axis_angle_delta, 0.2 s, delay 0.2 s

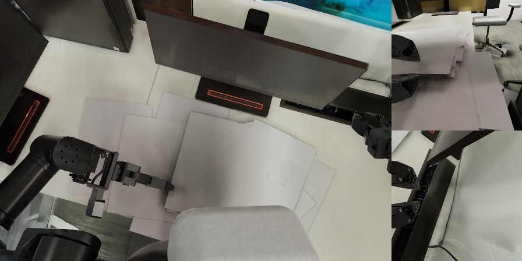R 483 -315 170, 62 21 -76, 32 -95 0, 19. L 199 147 39, -4 -82 -57, 3 57 -82, 22. Camera 146 54 1129, 21 5 -98, 22 -98 0

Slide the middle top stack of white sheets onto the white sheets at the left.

right position: 0.0 0.0 0.0; rotation: -0.69 -0.73 -0.04 0.1; gripper: 2.0
left position: 0.0 -0.3 0.6; rotation: -0.94 -0.14 0.33 0.1; gripper: 0.0
